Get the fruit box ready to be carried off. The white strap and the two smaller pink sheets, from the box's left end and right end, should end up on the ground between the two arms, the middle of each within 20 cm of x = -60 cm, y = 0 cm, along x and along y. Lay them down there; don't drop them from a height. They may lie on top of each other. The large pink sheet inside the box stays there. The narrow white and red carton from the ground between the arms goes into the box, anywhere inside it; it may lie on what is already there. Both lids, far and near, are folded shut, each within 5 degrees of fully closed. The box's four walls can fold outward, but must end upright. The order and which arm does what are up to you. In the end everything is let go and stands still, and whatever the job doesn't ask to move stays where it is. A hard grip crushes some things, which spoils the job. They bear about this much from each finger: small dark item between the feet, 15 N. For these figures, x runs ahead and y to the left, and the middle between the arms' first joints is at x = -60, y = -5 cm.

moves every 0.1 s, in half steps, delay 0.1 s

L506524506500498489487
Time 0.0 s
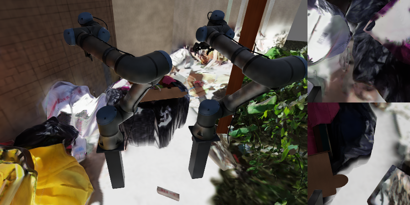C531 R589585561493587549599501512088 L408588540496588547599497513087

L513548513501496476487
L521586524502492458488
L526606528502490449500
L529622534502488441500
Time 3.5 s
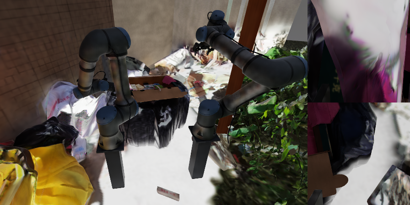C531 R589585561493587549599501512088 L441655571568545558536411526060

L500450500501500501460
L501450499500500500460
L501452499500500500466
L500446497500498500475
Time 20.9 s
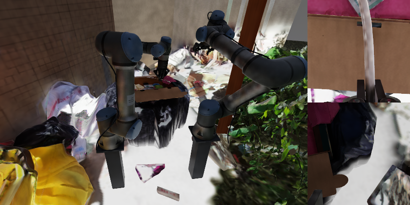C531 R589585561493587549599501512088 L515633548488599511587505548010

L504528350509452503490
L504536353507452501490
L501556359506454503490
L500564363507456501490
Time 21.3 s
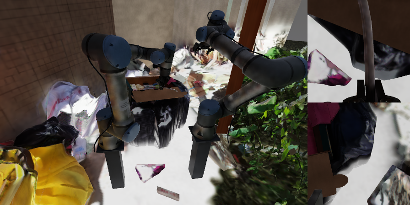C531 R589585561493587549599501512088 L516639521484598511568503573010

L499584373506460503490
L499594378506462503490
L497608391504466504490
L496616398504468504490
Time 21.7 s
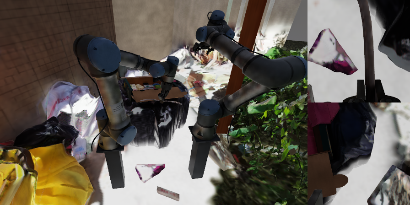C531 R589585561493587549599501512088 L516655498479597510548501588010

L495626411501472504490
L493632418501476504490
L494636427501478504490
L494638427501478504490
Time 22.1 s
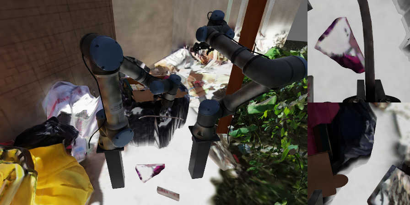C531 R589585561493587549599501512088 L515679483476597509533500594010

L494638432501478504490
L492642434500480506490
L492644442499484504490
L492646448500486503490
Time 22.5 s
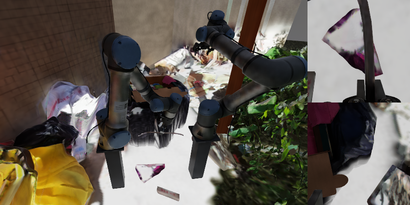C531 R589585561493587549599501512088 L514705471472596506521500598010

L492648456500488503490
L492652462501488504490
L493654470499492504490
L495652476500494503490
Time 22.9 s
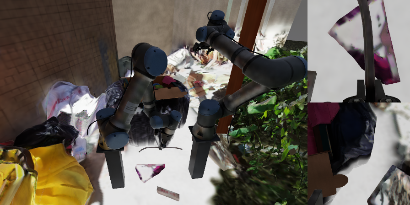C531 R589585561493587549599501512088 L513732464470595504514500599010

L496654484
L496654487
L496656493500500503490
L496654493
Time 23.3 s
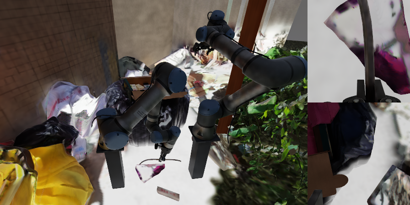C531 R589585561493587549599501512088 L513760462470595504512500599010

L494642494
L494628494
L496598496
L497578497
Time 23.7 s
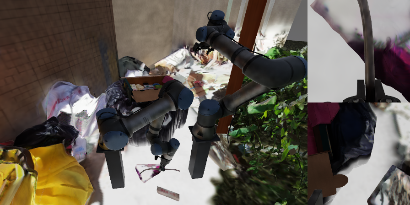C531 R589585561493587549599501512088 L512784462469595504512500599010

L497560497
L497558497
L497536497
L497516497
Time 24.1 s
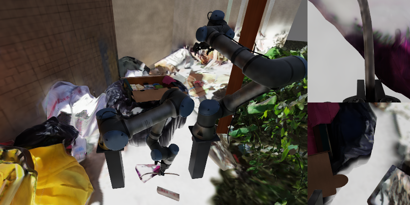C531 R589585561493587549599501512088 L512794461469595504512500599010

hold
hold
L497502500500500503540
L497502500500500503540
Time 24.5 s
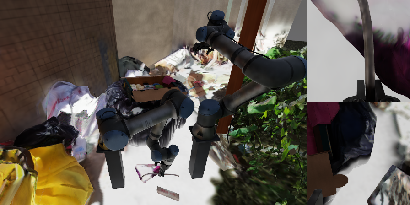C531 R589585561493587549599501512088 L512794461468595504512500599010

L500500500499500501540
L501500501500500500532
L500500500500500500520
L501500501500500500507
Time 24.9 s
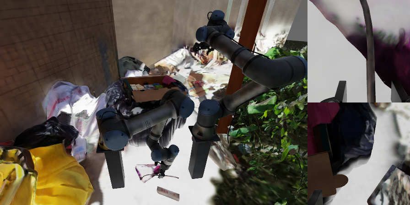C531 R589585561493587549599501512088 L512794461468595504512500599052

L500500500
hold
hold
hold
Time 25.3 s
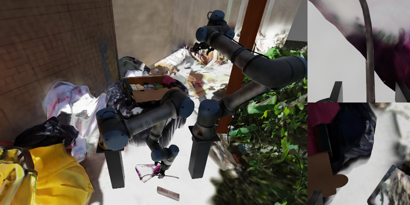C531 R589585561493587549599501512088 L512794461468595504512500599052

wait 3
L500470500
L500442500
L507410490500502497500
L513402481499504496500
L528404449496510487500
